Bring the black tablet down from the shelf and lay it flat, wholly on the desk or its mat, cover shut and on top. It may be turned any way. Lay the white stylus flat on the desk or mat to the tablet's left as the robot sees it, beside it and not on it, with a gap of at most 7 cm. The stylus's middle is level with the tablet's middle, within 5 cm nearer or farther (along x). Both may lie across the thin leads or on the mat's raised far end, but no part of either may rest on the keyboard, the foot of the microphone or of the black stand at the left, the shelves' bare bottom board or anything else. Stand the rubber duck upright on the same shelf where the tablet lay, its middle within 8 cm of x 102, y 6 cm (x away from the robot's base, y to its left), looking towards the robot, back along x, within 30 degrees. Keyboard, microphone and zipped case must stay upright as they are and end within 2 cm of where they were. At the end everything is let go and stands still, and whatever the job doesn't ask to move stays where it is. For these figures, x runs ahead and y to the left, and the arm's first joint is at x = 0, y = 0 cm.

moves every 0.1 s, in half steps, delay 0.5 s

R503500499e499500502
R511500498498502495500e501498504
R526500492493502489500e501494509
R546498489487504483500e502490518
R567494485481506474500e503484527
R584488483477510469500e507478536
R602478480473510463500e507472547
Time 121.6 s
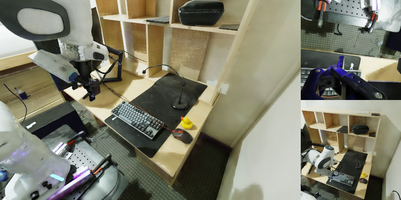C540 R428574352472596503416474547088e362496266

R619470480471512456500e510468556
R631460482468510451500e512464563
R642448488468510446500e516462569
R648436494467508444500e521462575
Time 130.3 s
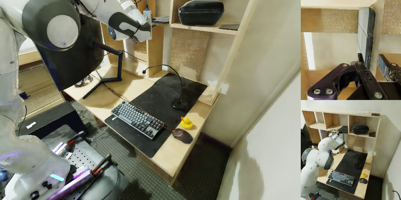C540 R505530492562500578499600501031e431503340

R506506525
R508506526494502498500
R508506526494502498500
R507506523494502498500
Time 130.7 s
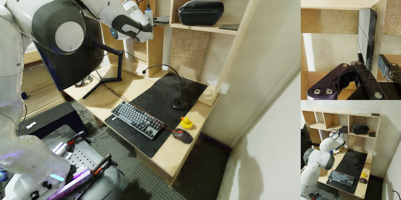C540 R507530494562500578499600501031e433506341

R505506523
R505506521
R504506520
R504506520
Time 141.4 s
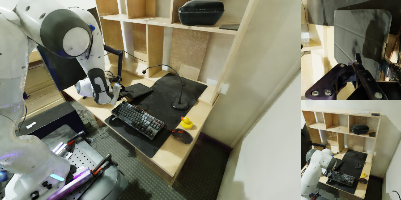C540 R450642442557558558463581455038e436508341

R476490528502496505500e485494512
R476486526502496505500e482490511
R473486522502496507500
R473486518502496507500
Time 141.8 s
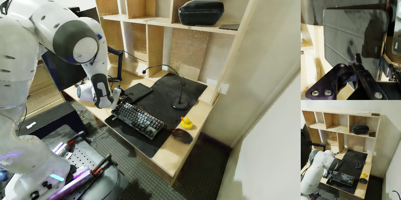C540 R448648440556560557462580453038e439512343

R476488519502496507500
R475488517502496507500
R475488517500496506500
R478488520502496505500
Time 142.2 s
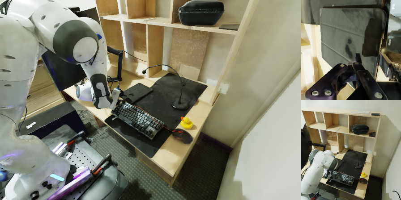C540 R446649439555561557461579453038e438512343

R481488525502496505500
R483488530505496504500
R484488533505496504500
R484488533505496504500
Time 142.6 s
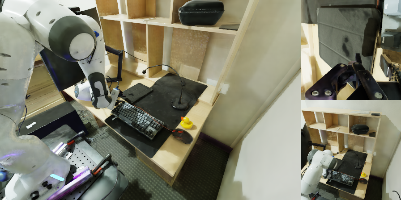C540 R444649437554563556460577451038e437510343

R484488533505496504500
R487488531505496504500
R493492527
R498496518
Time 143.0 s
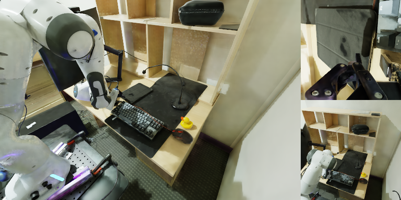C540 R444649436553564555459577450038e436509343

R501500509
R501504503
R503506499
R503506499
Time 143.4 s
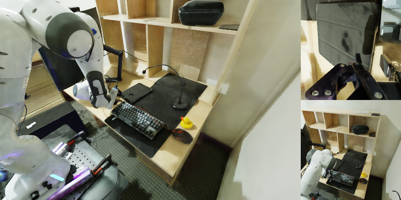C540 R442648438552564556459577451038e436509343

R501506498
R501506498
R501506498
R500504500
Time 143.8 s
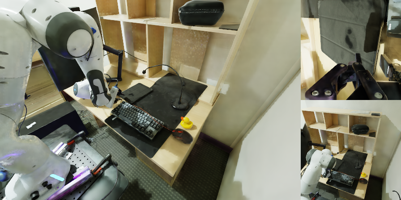C540 R441647440551564558459577451038e435509344

R500504500
hold
hold
hold
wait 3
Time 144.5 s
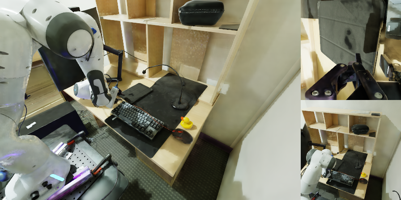C540 R442647440551564558459577451038e435509344

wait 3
R497486497
R496470494
R491436489
R491402482496502499500
R513392462487504494500
R535392442479506486500
R559420427472506482507
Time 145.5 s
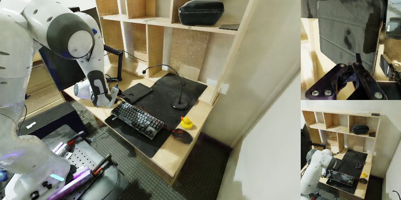C540 R442647440551564558459577451038e435509343

R574448422466508482507
R581472420464508483505
R584486423461508484500
R582492429463508485500
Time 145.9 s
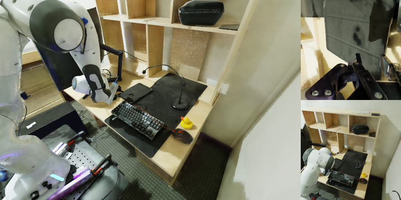C540 R442638441550566556456575451038e431503339

R581492433462508487500
R556490454472506490500
R559488457472506490506
R566486457470506488506
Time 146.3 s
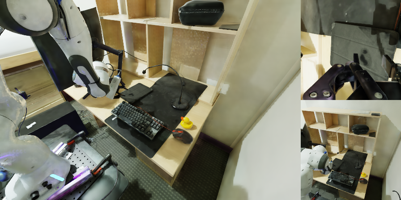C540 R453631432557569545459571443045e423495334

R579486449465508486500
R561486460472506488500
R561488458472506490500
R566490455468508489500
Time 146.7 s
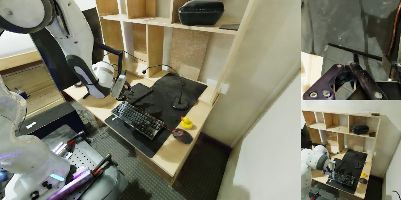C540 R464631424562572531459563434045e422495333

R577492448464510488500
R558494461472506490500
R560498462471506492505
R563502458467508491505
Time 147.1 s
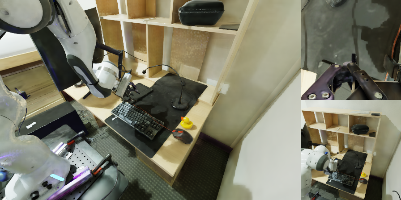C540 R475631418566572520460556428051e423495332

R576502452463510491500
R556502467470508494500
R556504467470508494500
R562502462468508493500
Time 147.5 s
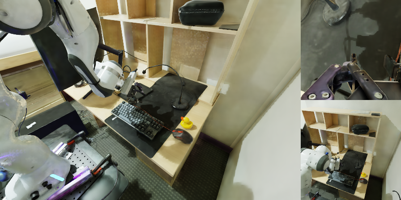C540 R484629412570570509460550423051e424495332

R570502457465510492500
R554502468470508496500
R554502468470508496506
R559502465468510495506
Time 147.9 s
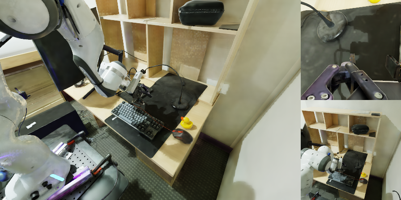C540 R496629405574567496459541419056e427497332

R569500458465512492500
R553502470470510496500
R554502468470510496500
R559502465468510495500
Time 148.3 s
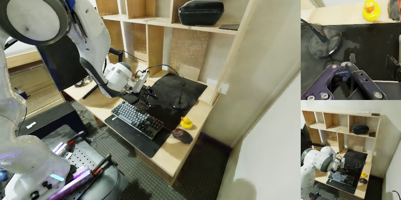C540 R506629399577562485457532415057e431500333

R569498460464512494500
R552500472470510496500
R549500475472510496500
R542500476473508497500
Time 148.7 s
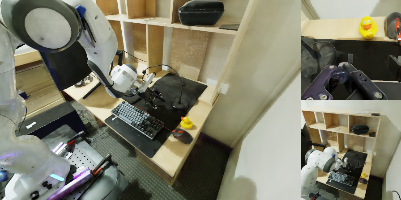C540 R516629394579556474455523414062e435504335

R541496478474508495500
R536496481476506496500
R532496486480506497500
R524494491482504498500
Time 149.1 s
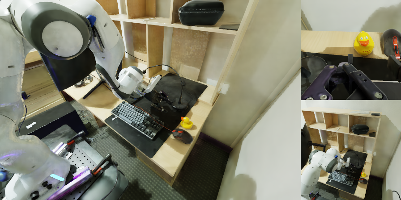C540 R526629388579549464452514413062e439508337

R521492495484504499500
R517492495484502497500
R514492496486502497500
R514492496486502497500
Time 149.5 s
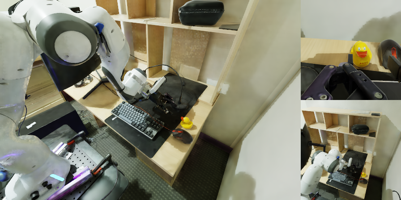C540 R532629383579544457450507414062e442512339

R514490496486502497500
R511490498486502497500
R506490500487502500500
R501492503489502501500
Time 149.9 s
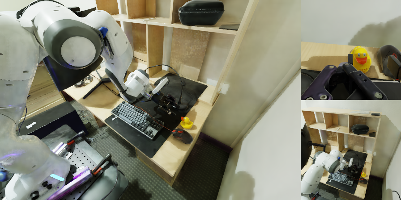C540 R536629382579541454448504415062e443515340

R499490504492502499500
R496490505492502499500
R496490505492500499500
R496494505494500500500
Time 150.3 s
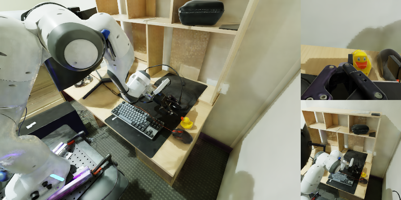C540 R538629380579539453448502415062e444516341

R496496501
hold
R499500496
R499502496
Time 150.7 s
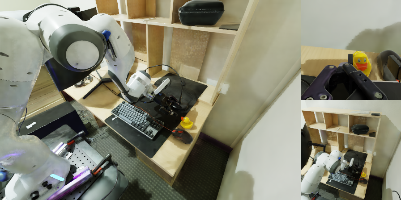C540 R539629380579537452448501415062e444517341

hold
hold
hold
hold
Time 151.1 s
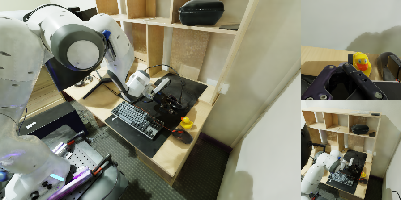C540 R538628381580536451448499415062e444517342

hold
R504510499500502500500
R511518498
R523538493500504500500
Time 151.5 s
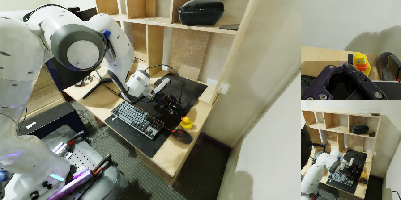C540 R538628381579536451447499415062e444517342

R536554489500506500500
R545562486500506500500
R547562487500506500500
R538546494
R538530494
R537516496
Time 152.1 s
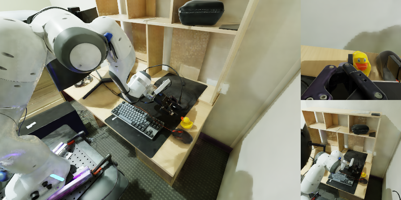C540 R540631380578536449446499416062e445519342

R535508495
R534506495
R531508496
R529508495503494499500
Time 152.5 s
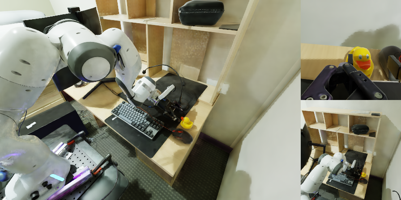C540 R544639377575537446442498418062e449526344

R529510495504494499500
R523508500504494501500
R523508500504494501500
R524508498502494501500
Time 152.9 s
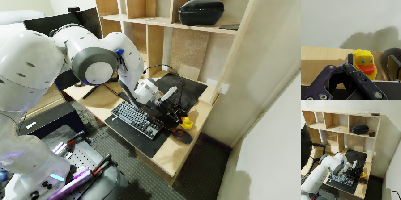C540 R548640375575536445441498419062e451529344

R521506501503494499500
R518506502503494499500
R515506505502494501500
R513506506502492501500
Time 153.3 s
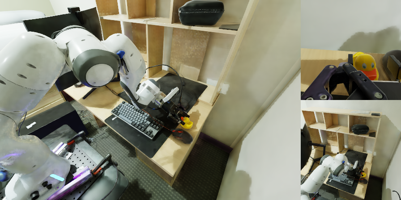C540 R550641373575536444441498419062e451530343

R513506506502492501460
R511504506503494499460
R509504503503496499460
R506502502502498501460
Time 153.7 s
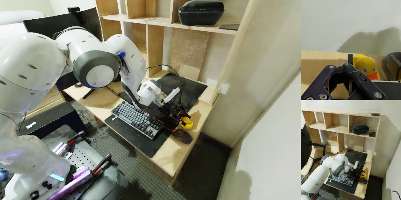C540 R552641372575536444441498419062e452530343

R501502503502498501461
R499502502502500501469
R499502502502500501473
R497502501502500501474
